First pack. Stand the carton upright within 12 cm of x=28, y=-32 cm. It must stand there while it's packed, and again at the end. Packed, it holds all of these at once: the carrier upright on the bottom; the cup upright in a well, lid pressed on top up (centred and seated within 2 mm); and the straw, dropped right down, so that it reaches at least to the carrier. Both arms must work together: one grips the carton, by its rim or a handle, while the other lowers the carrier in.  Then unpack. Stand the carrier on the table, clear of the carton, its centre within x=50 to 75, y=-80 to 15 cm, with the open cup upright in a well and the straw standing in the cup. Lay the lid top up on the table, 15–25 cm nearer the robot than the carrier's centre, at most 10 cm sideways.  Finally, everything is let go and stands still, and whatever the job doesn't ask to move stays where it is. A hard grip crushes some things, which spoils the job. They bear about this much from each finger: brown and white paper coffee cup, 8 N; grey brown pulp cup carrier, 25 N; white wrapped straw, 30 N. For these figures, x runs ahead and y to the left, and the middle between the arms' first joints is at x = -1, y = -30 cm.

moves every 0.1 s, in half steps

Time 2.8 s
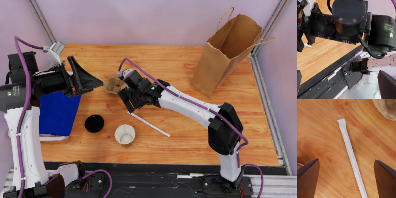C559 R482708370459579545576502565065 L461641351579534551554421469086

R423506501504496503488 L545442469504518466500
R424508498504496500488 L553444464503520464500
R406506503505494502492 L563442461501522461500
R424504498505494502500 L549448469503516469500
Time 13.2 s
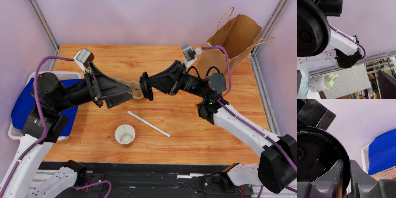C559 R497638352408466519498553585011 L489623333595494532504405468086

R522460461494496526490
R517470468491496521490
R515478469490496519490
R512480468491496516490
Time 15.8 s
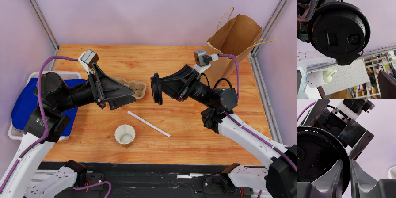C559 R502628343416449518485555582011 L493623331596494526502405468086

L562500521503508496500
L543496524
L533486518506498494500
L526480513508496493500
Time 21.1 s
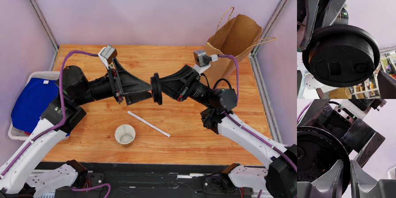C559 R502628343416449519485555582011 L503624334597493523501405468085

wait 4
L501498502
L501496502498500501500
L503494501
L503492501499502503500
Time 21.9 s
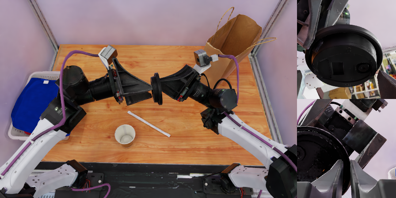C559 R502628343416449519485555583011 L503625334597494523502405468085

L507490501
L512486500
L515484499
L519484501
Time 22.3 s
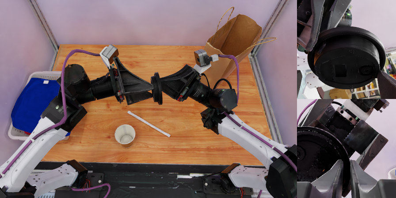C559 R503627343417448519485555582011 L504625335597495523502405469085

L518486499
R498504501 L513486500
L506486503
L504486503
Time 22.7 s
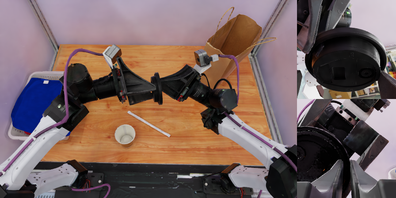C559 R503627343416449519485555582011 L505625334598495521502405469085

L508486502504496498494
L514486504502496499494
L511488503502498499476
L508492507502498499480
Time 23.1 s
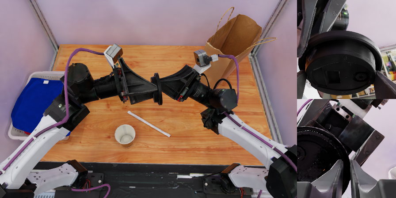C559 R502628343416449519485555582011 L506623334598494521501405468073

L504496507500496500485
L504496507500496500489
L504498507500496500489
L504498507500496500489
L504496507
L504496507
L503496505
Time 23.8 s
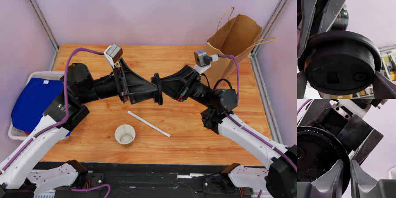C559 R503628343416449519485555582011 L506623334598495521502405467072

L500494504
L500494504
L500496504
L500496504
L499496503
L499496503
L499496503
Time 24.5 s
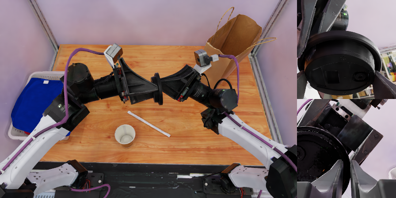C559 R503627343416449519485555582011 L507623334597495522502405468072

L499496503
L499496503
L499496503
L499496503
L499496503
L499496503
R498502501499500498516 L499496503
R498502501499500498516 L498496501
R499502498499498498514 L500496500
R502496495 L500500491
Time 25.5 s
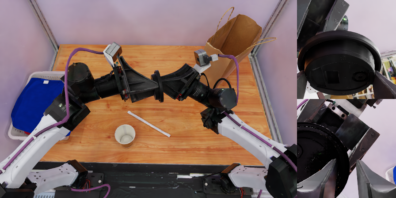C559 R502628344416449521487555582025 L507623336597494525502405467072

R501494490 L501504490498508501490
R501494490 L501502490500506500490
R500496491 L501502490500506500490
R500494491 L501502490500506500490
R501496493 L501504493500506500490
R524496494 L486504492
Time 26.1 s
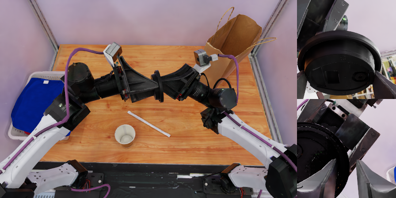C559 R503628344416449520486556582025 L507623336597494525502405468072

R546494497 L474504489
R572502511502504499500 L471522480503506510490
R590504526500514500500 L473542463505508522490
R582510526498516501500 L479556450505510527490
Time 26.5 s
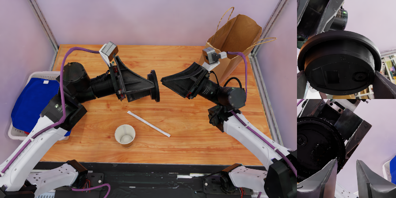C559 R511630347414453521489556582025 L504623335597495525504406465072

R550526537493524495500 L487552459502510524490
R518542549490532490500 L491540471501508518490
R503540546491530491500 L494530476498508513490
R497552565487542489500 L495522478499508510490
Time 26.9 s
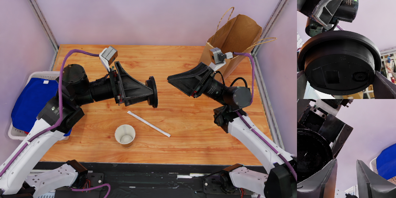C559 R514634351414458529499559581025 L503627334597501524510407465072

R496560580485550485500 L495518478499508507490
R499552569487544489500 L495514478499508507490
R502556579488550486500 L496512480500506504490
R503558585489556483500 L496506484
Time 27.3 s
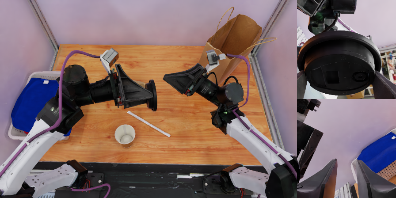C559 R512641359417467544515563576025 L502629332597504522512407465072

R499564590487560480500 L507528476506504515490
R502566595486562478500 L518554467508504527490
R508552585489554483500 L523558471507504530490
R510546586490556482500 L522566481511498537490
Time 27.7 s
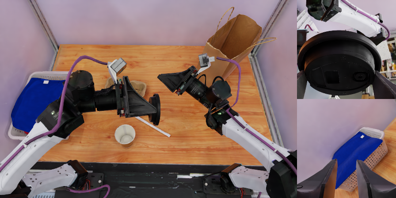C559 R509652368424480562536567565025 L505634323598513514517410461072

R512540585492556481500 L522572490514494542490
R512524571497548486500 L518562499513492536490
R513530577496552484500 L512574498513494541490
R515536581494556481500 L506580506513494545490
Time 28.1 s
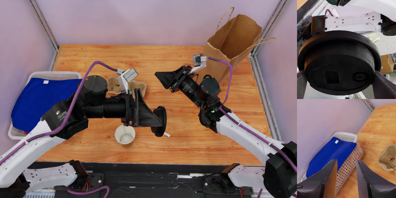C559 R507659377435490575552566554025 L508644319595530512532417455072

R511542587495560478500 L499588507516496550490
R513550591493564474500 L494594506516500555490
R523554592493566474500 L484598516516502558490
R528554592492568473500 L476596518514502559490
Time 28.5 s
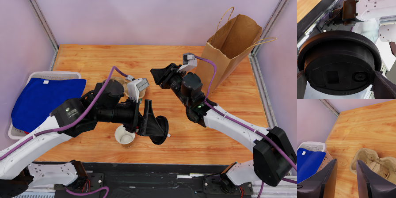C559 R505669388452503588570561536025 L508657317585551511549430448072

R536552590493568474500 L470592523513506557490
R539552588493568474500 L464592522511508558490
R541534562497552481500 L469566519510504543490
R543536558496552480500 L467562523510504543490
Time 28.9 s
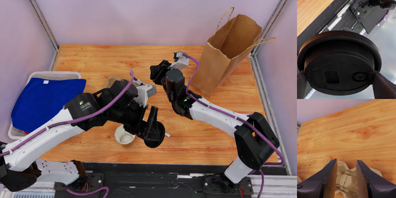C559 R506679399475513596583553515025 L504669318571570508561445443072

R547538556497552479500 L462562526511506544490
R537524551499544482500 L470550523508504536490
R541542550497546479500 L464558526509506541490
R550548550494548476500 L460562527508506544490
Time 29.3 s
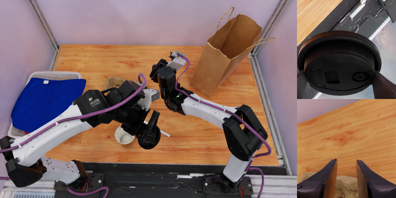C559 R509686406492518598589546499025 L500676320558581506566458438072

R546532546498542480500 L464552526507504537490
R553540546497544479500 L463556529508504539490
R565548544496546477500 L458558532507506542490
R565540544497546479500 L460552531508504539490
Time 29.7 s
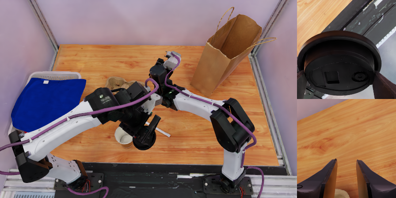C559 R511694412507522597592537485025 L496684321544590505568470433072

R578548546496546477500 L458554532507504542490
R589550542497548474500 L456554533509504541490
R595546544498548476500 L456552533509504541490
R599548539497548474500 L454554532509504541490
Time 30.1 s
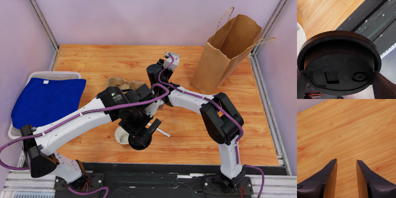C559 R518704418524524594591527470025 L492691324529596504568483429072

R599548535497546474500 L453556530507504542490
R602546533499544473500 L450558530508504544490
R586530524501538477500 L453550523504502537490
R588530523501538477500 L461538517505498529490
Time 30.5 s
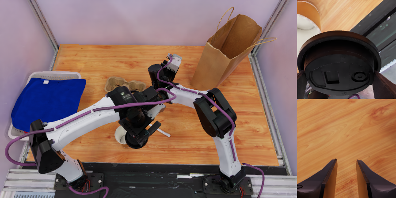C559 R529714423539525589589516457025 L489697327517598506567493426072

R587526525504538477500 L467524511503496521490
R591528530504540477500 L471518509502494517490
R582526521503536480500 L474518507501494515490
R580522518504534482500 L476518506500494513490
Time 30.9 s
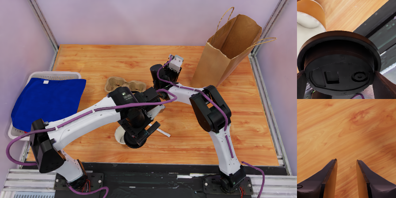C559 R537721427550523584585507448025 L487698327513599507567496426072

R572512515507532483500 L478516505500496512490
R566506516507530485500 L484512504499496510490
R560506513507528487500 L490506503498496505490
R557504508507526487500 L496502502
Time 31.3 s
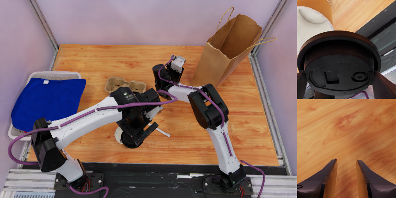C559 R542725429556521580581502442025 L485700328508599507568500427072

R551498506508524489500
R549496505508524489500
R549496505506524490500
R548496504506524490500
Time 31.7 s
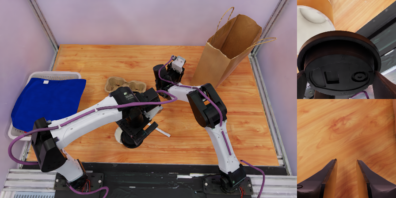C559 R544727430560519578580500439025 L485700328508599507568500427072

R548498504506522490500
R546498500504522491500
R540496499505520493500
R535490497505518493500
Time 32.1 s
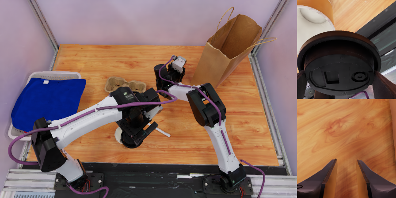C559 R546728431562518577578499438025 L485700328508599507568500427072

R534490495505518493500
R534490495505516493500
R534490495506516494500
R529492495504514495500
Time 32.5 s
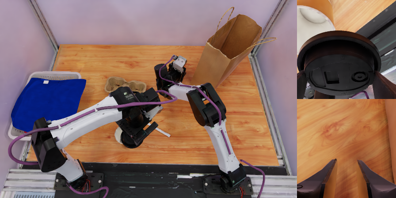C559 R548727431564517575576499435025 L485700328508599507568500427072

R523494496504512495500
R513498495503508496500
R504500498
hold
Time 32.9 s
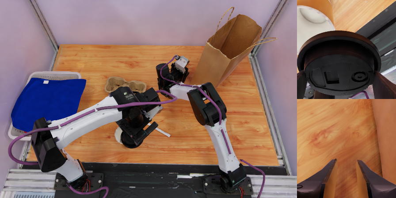C559 R552727431568514572572498431025 L485700328508599507568500427072

R496498500
R496498500
R496498500
R496500500
R496500500
R496500500
R496500500
R496500500
R496500500
R496500500
R496500500
R496500500
R496500500
R496500500
hold
L487510514
L476520527500502500490
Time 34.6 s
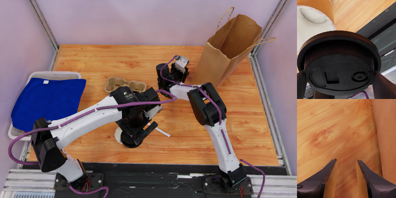C559 R551727431568514572573498431025 L484700329508599507569500428072

L466526534
L476522522500506500490
L484518516500510500490
L489514513499510498490
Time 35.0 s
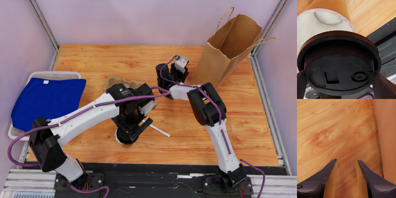C559 R551727431568514572573498432025 L480703334506600507570501429072

L485516515499510498490
L485516515499508498490
L490516510499508498490
L492514507499508498490
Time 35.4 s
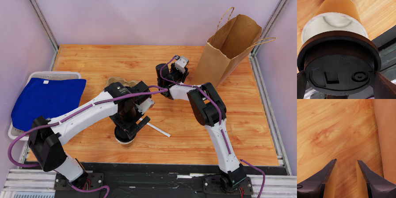C559 R551727431568514572573498432025 L477705336505600507570501429072

L492514507499508498490
L490514508498508496490
L493510504498508496490
L496508500498508496490
